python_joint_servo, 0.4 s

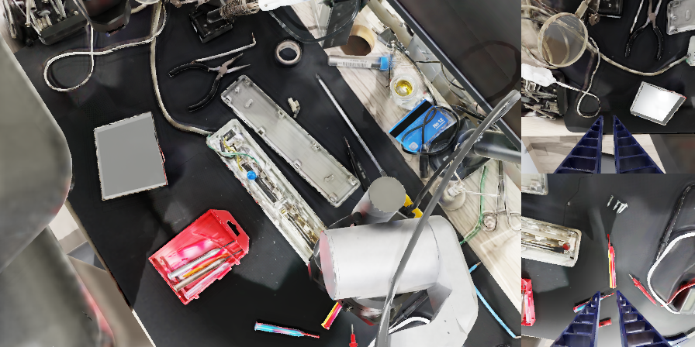R joints -64 -65 71 -113 -75 77 -45, 297 -223 81, -2 -1 -100, 33 -94 0, 23. L joints -61 91 -66 -135 83 73 27, 237 270 154, 0 0 -100, 1 -100 0, 15. Camera 176 -200 951, 14 21 -97, 82 -57 0
right.servo_j([-1.116, -1.141, 1.246, -1.969, -1.315, 1.344, -0.787])
right.gripper.move(0.023)
left.servo_j([-1.057, 1.589, -1.152, -2.354, 1.448, 1.270, 0.464])
left.gripper.move(0.015)

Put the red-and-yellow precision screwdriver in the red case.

right.servo_j([-1.092, -1.121, 1.265, -1.918, -1.290, 1.312, -0.829])
left.gripper.move(0.014)
